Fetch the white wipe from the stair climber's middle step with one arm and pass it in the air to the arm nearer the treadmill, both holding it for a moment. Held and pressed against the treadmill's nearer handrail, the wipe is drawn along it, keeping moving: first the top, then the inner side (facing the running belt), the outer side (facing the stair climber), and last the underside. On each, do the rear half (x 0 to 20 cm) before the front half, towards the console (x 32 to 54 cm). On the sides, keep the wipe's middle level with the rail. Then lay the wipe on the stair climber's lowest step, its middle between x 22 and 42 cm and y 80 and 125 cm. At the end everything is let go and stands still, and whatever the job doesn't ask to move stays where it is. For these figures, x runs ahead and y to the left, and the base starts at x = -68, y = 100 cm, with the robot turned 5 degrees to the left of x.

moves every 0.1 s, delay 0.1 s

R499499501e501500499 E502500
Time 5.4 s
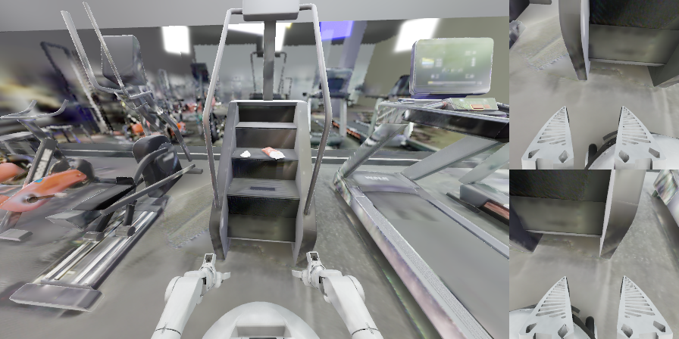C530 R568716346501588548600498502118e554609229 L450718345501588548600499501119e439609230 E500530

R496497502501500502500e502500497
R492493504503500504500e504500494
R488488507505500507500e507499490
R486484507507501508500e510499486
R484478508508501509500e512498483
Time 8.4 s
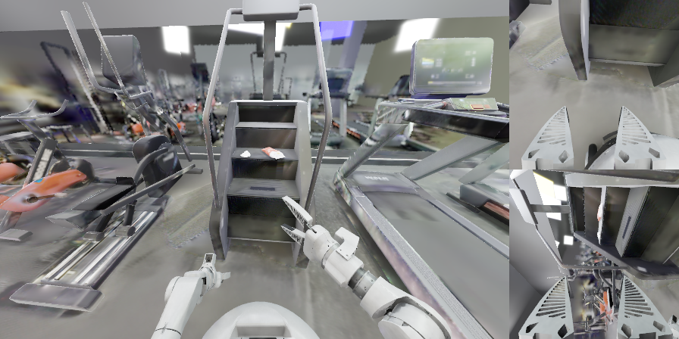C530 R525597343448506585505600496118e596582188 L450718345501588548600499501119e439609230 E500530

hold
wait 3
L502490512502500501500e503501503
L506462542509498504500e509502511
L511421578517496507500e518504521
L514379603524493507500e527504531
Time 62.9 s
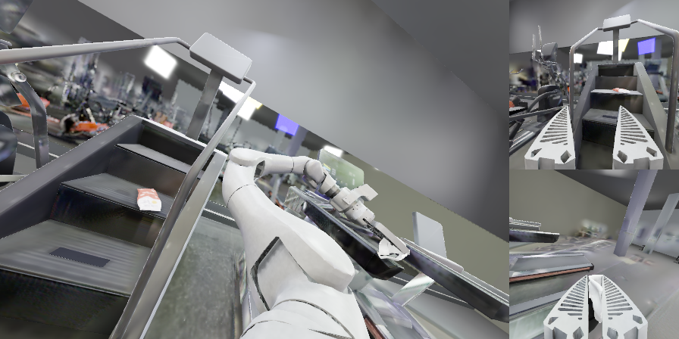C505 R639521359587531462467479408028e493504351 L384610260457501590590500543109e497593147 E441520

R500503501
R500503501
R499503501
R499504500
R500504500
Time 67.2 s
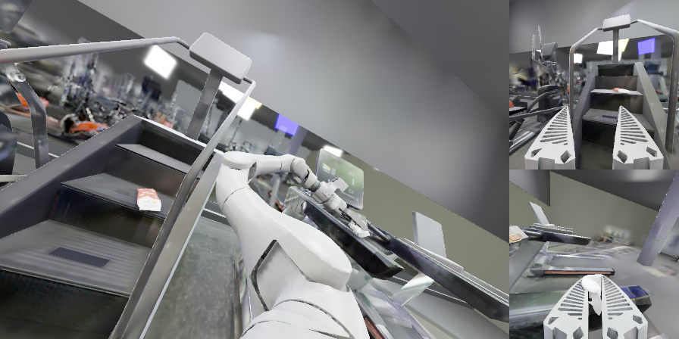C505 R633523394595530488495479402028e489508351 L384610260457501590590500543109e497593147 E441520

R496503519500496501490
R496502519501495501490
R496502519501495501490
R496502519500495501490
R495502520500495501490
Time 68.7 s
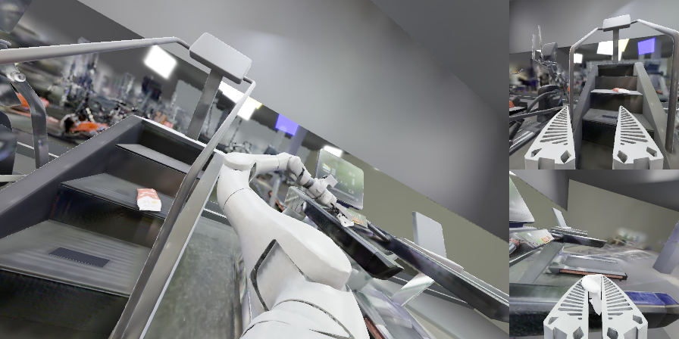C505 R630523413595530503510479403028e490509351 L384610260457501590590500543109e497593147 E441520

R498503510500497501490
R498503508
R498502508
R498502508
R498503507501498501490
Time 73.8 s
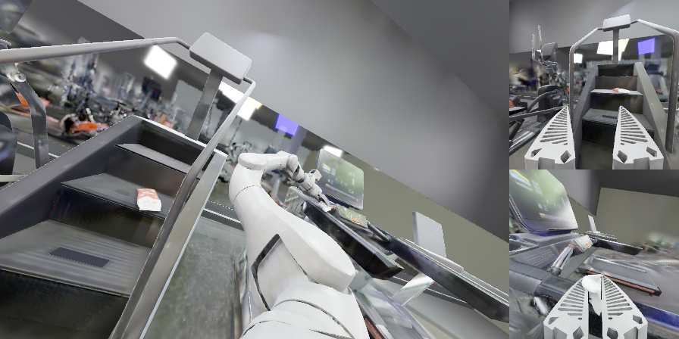C505 R622523453589532533540480411028e499504355 L384610260457501590590500543109e497593147 E441520

R495503519500496501490
R494503519500496501490
R495503518501496501490
R495503517501496502490
R495503517500495502490
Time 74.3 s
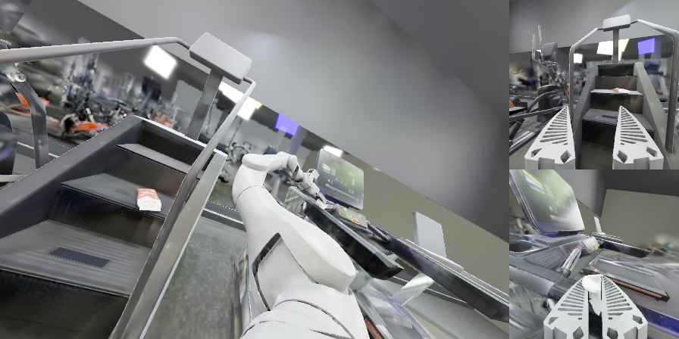C505 R621523460587531538545479413028e503504357 L384610260457501590590500543109e497593147 E441520

R494503518500495501490
R494503518500496501490
R494502519500496501490
R495503517500496501490
R495503517501496501490
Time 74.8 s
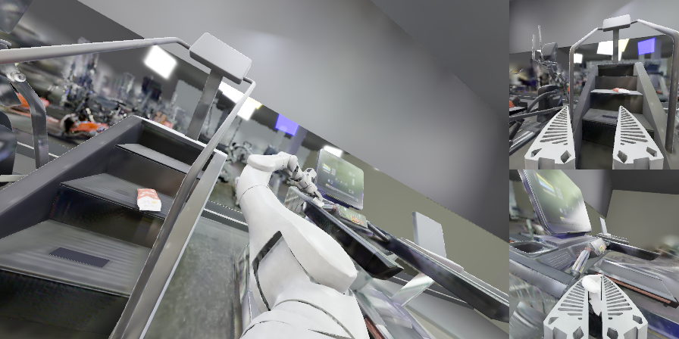C505 R619523468585532543550479416028e506503358 L384610260457501590590500543109e497593147 E441520

R495503517501496502490
R495503516500496502490
R495503514500496501490
R497503504500498501490
R498503497500500501490
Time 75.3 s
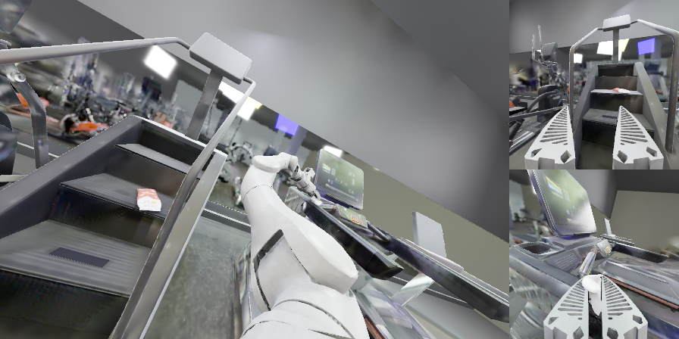C505 R618524474582532547554480419027e509502358 L384610260457501590590500543109e497593147 E441520

R500502491500502501490
R501503486500503501490
R502503483499504501490
R503503483499504500490
R503503482499504500490
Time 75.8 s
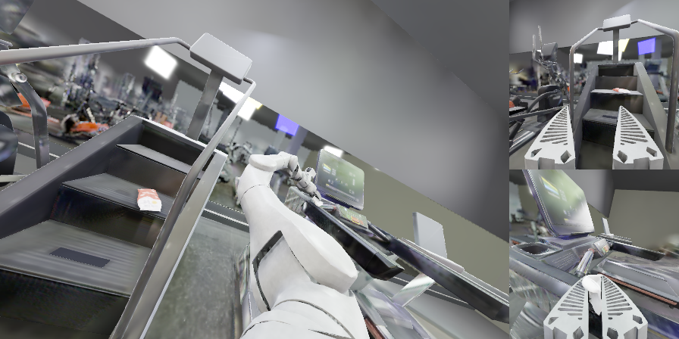C505 R618523470583532545552481417027e506502358 L384610260457501590590500543109e497593147 E441520

R504503481499504500490
R502503487
R502504487499503501490
R503504484499503501490
R504504481498504500490
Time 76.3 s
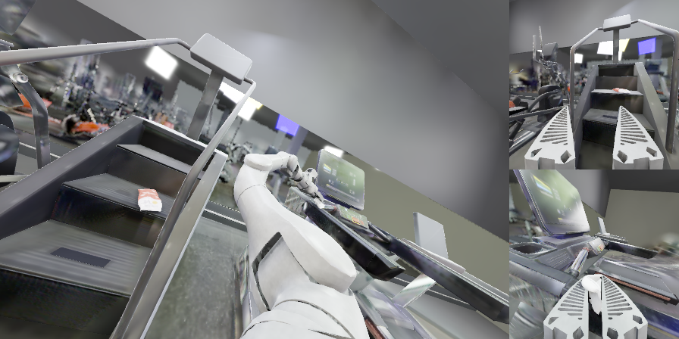C505 R619523464585532541548482414027e503503357 L384610260457501590590500543109e497593147 E441520

R504503482498504500490
R504503482498504500490
R505503482499504500490
R504503483499504500490
R504503484499504500490
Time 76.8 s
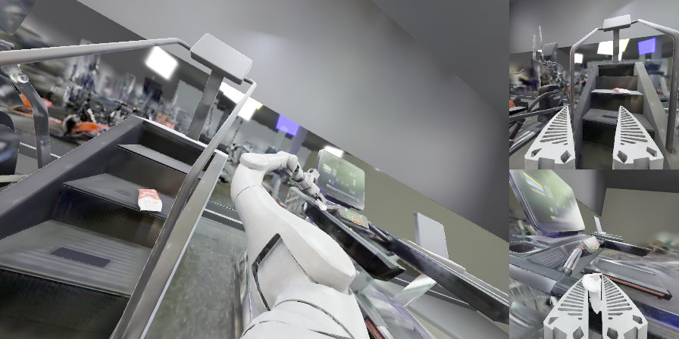C505 R620523458587532537544482412027e500504356 L384610260457501590590500543109e497593147 E441520

R504503486498503500490
R503503487498503500490
R503503487499503500490
R503503488
R503503489
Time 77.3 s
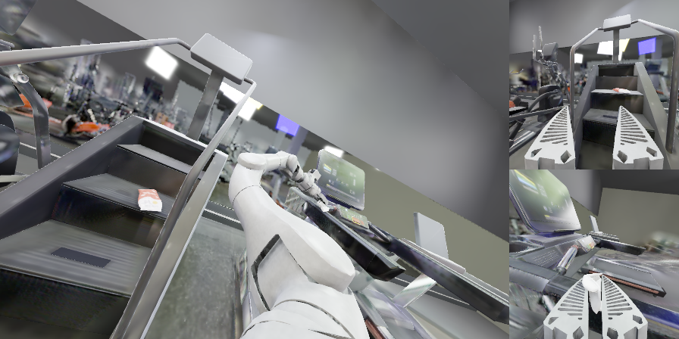C505 R621523453588532534541481411027e499505355 L384610260457501590590500543109e497593147 E441520

R503503490499502501490
R503503490498503501490
R503503490498503500490
R503503491
R503503491
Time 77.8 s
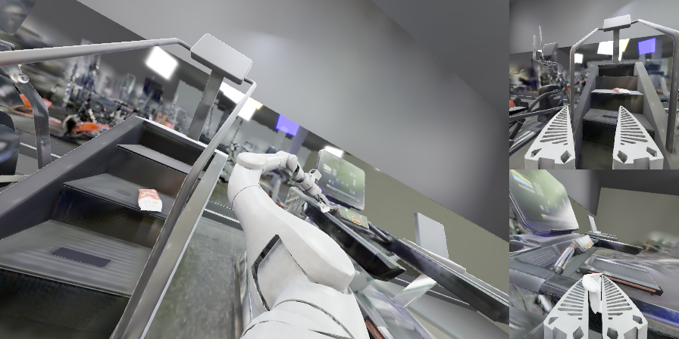C505 R622523451589532532540481410027e498505355 L384610260457501590590500543109e497593147 E441520

R502503492
R503503492
R503503492499502501490
R503503491
R502503491
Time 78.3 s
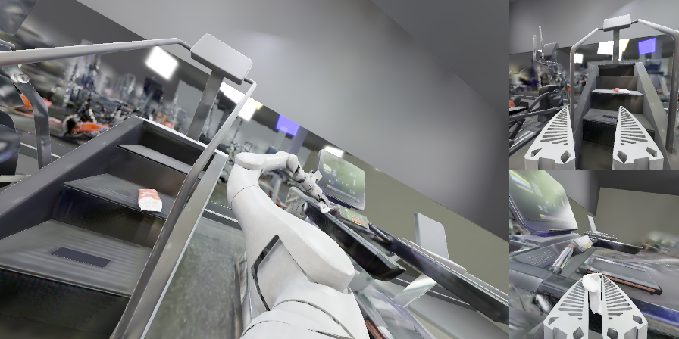C505 R622523450589532532539481410027e497505355 L384610260457501590590500543109e497593147 E441520

R502503492
R502503493499502500490
R502503492
R502503493
R502503494
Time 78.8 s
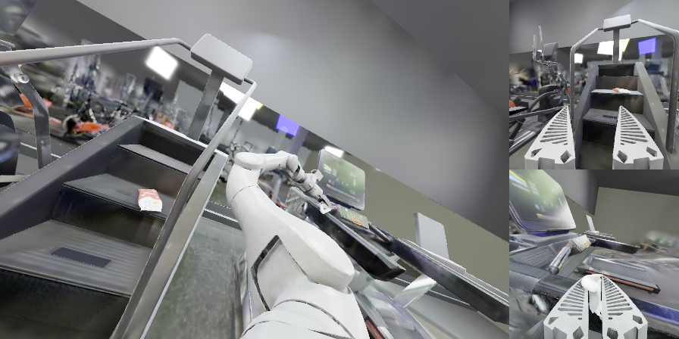C505 R623523448590532531538481409027e497505354 L384610260457501590590500543109e497593147 E441520

R502503494499502501490
R502503494
R502504496
R501504497
R501504497
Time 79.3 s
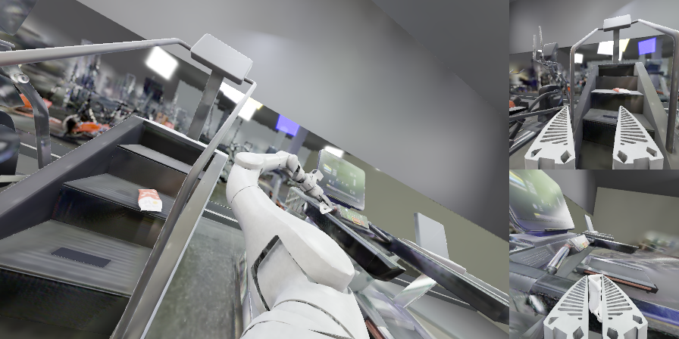C505 R623523447590531529536481409027e497505354 L384610260457501590590500543109e497593147 E441520

R500504498
R500504498
R501504497
R501505498
R500504498
R500504498
R500504498
R500504498
R500504498
R500504498
R500504498
R500504498
R500504498
R500504498
R500504498
R501501497e501497499
R505494494499499502490e503489497
R510483489500499504490e508477494
R516472482501500506490e513466491
R524466475501500507490e520458487
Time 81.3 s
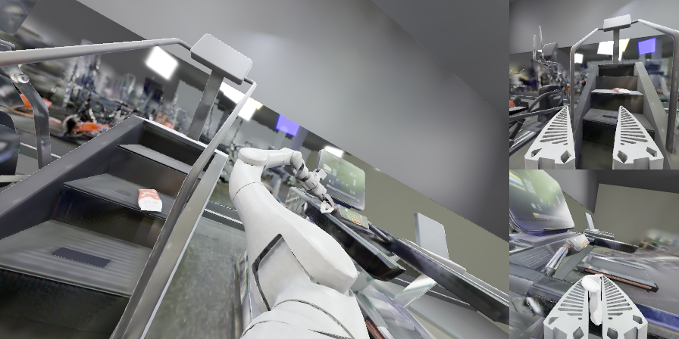C505 R625519444589535530538481409027e499499352 L384610260457501590590500543109e497593147 E441520

R530465468501500509490e526452483
R536468458501500511490e532448478
R542476448501501513490e538448473
R545487439501502515490e544450469
R546498433501502517490e548455466
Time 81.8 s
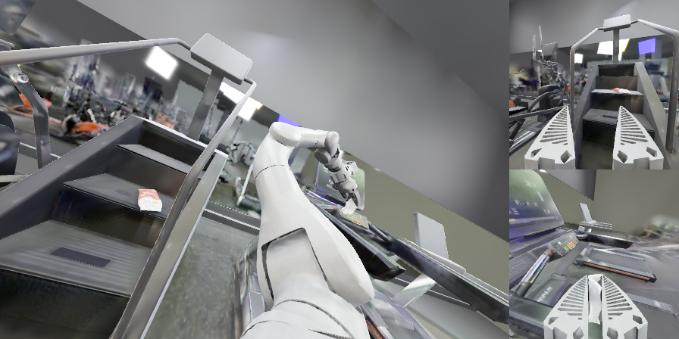C505 R642504424583549529539487409027e513477343 L384610260457501590590500543109e497593147 E441520

R545510429501503518490e552461465
R541522427501503519490e553468464
R535531429501503519490e552474464
R528536433501504518490e549481466
R521537441501503517490e544488470
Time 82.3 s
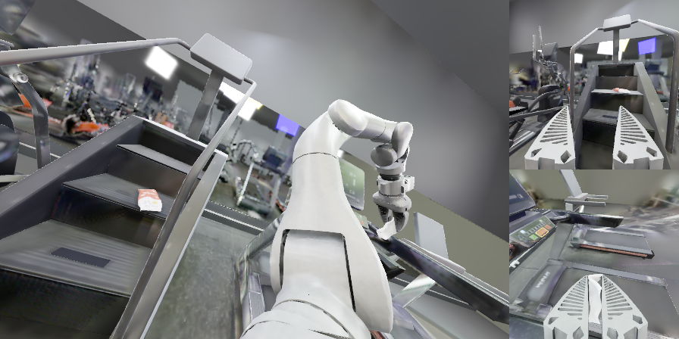C505 R662512389567570525537498407028e536461327 L384610260457501590590500543109e497593147 E441520

R515534451501502515490e537493475
R509529463501502511490e528496481
R505519478500502507490e516498488
R502508489500501503490e508499494
R502502495
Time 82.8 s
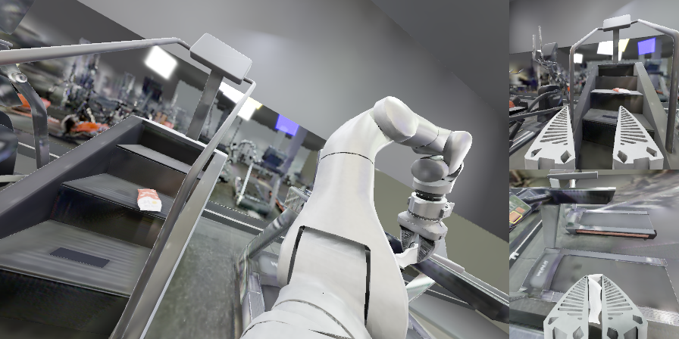C505 R667524371553581523534505406028e550457318 L384610260457501590590500543109e497593147 E441520

R501500497
R501500498
R501500498
R501500498
R501500498
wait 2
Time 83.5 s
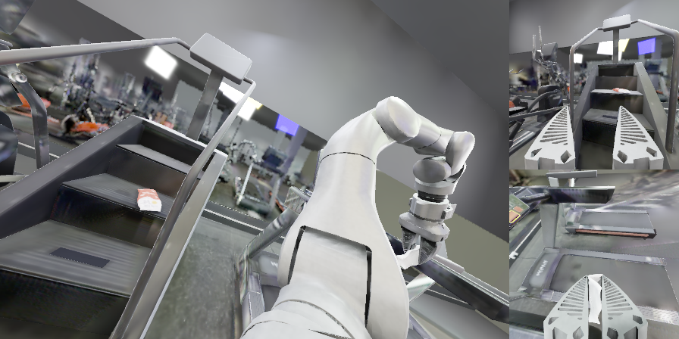C505 R667525370553582523533505406028e552457316 L384610260457501590590500543109e497593147 E441520

hold
R500503492502500502490e503497492
R499511474506501508490e513492471
R497524455510501514490e525490447
R493537446513501518490e533494433
R489542453513501518490e533500434
R490532470510500513490e524504452
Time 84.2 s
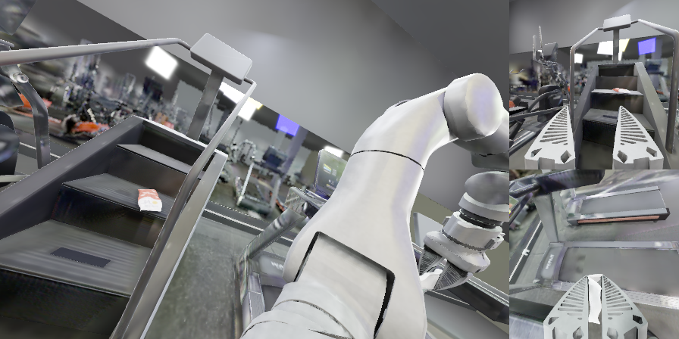C505 R665535352537587532530522407028e560454299 L384610260457501590590500543109e497593147 E441520

R495515488506500506490e512503478
R499503498
hold
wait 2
R494499513500499500490e497499507
R479501539e486496523
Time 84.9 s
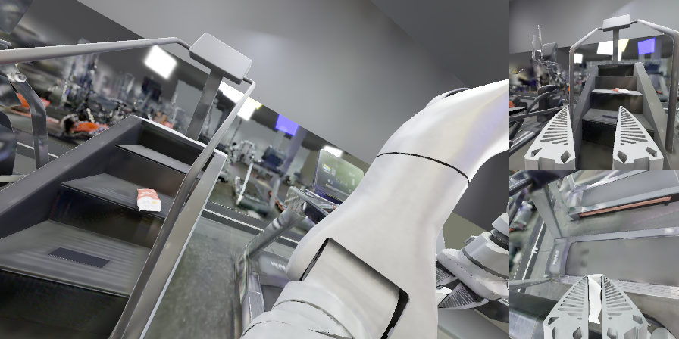C505 R663541347530587539528531409028e564455290 L384610260457501590590500543109e497593147 E441520

R466505557500498500490e476495536
R471507544e478496533
R487504518e489499518
R496502504
R498501502
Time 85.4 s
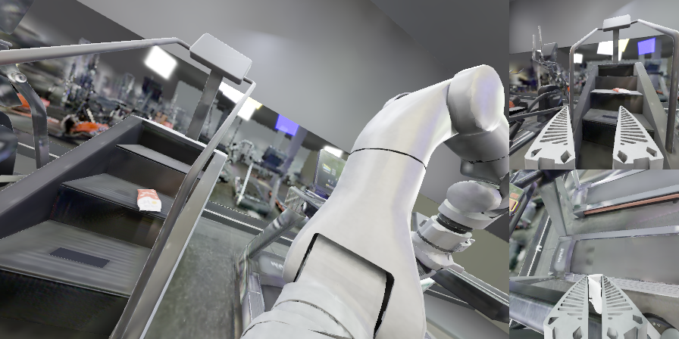C505 R653542364530587540529532410028e557453299 L384610260457501590590500543109e497593147 E441520

R498501502
R498501502
R498501502
R498501502
hold
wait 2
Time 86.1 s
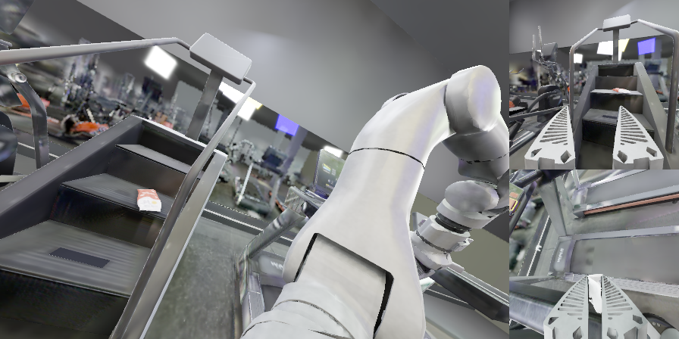C505 R653543365530587540529531410028e557453300 L384610260457501590590500543109e497593147 E441520

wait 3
R499500505500499501490
R498499508
R497499510
R498500509501500500490
R498499509e502500495
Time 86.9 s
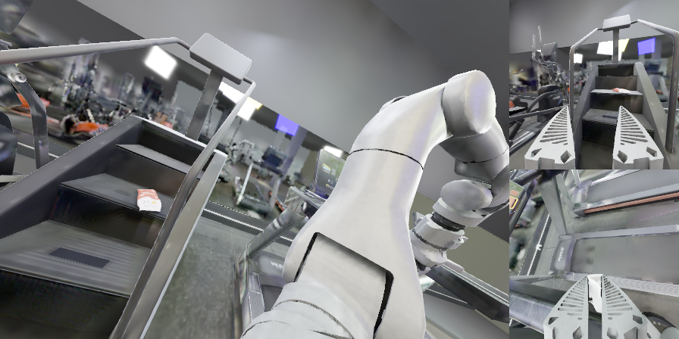C505 R652543367528587540529531410028e558454301 L384610260457501590590500543109e497593147 E441520

R498498508501499500490e504500493
R498498507
R499499507
R499498508
R499498507502500500490
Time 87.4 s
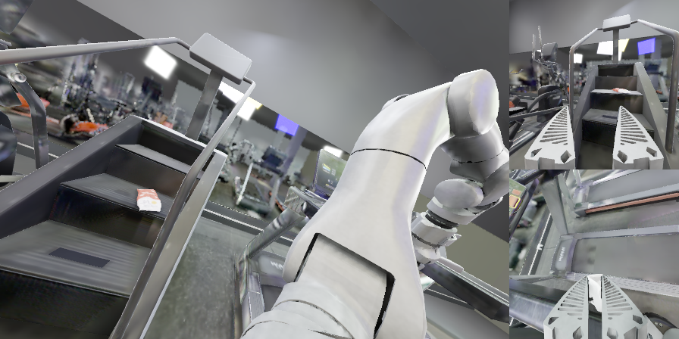C505 R651543370528587540530532410028e558454300 L384610260457501590590500543109e497593147 E441520

R499499505e503500494
R499499505e504500494
R499498505
R499498504
R499498504501499501490
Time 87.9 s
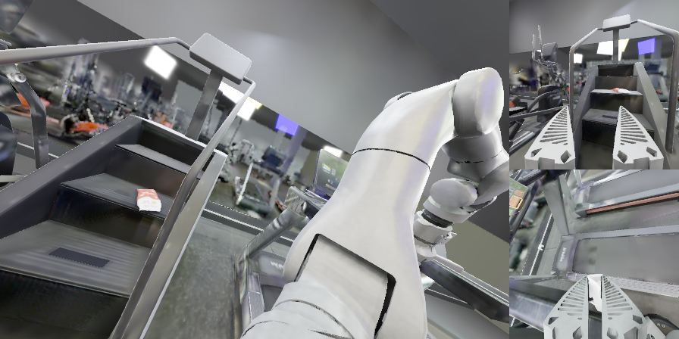C505 R651543372529587541530532410028e558454299 L384610260457501590590500543109e497593147 E441520

R499498505
R499499504
R499500504
R499500504
R499499504e504500495
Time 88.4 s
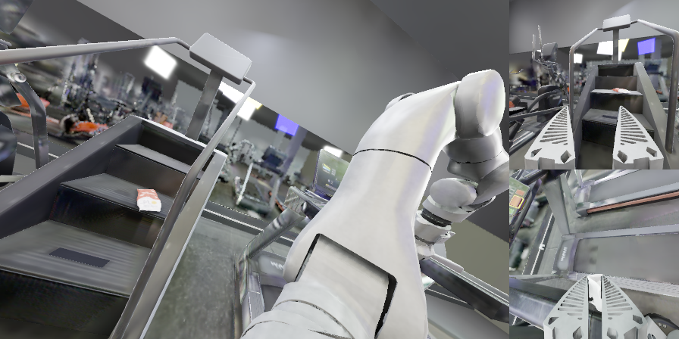C505 R650543373528587542530533411027e559454299 L384610260457501590590500543109e497593147 E441520

R499499505e504500494
R499497505
R499498504
R500498504
R500498504
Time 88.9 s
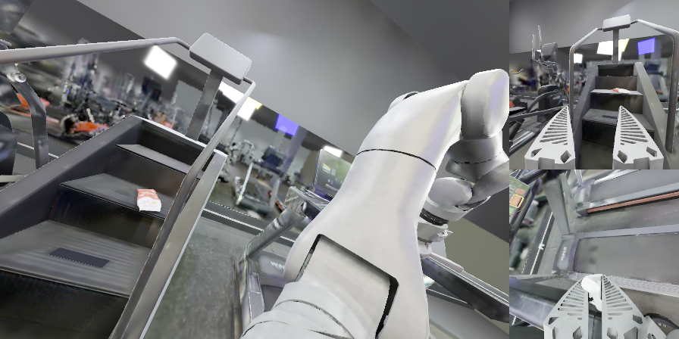C505 R650543374528587541530533411027e560454298 L384610260457501590590500543109e497593147 E441520

R500499503
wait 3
R499499501
R498499501
R497499501
R496499501
R496499501
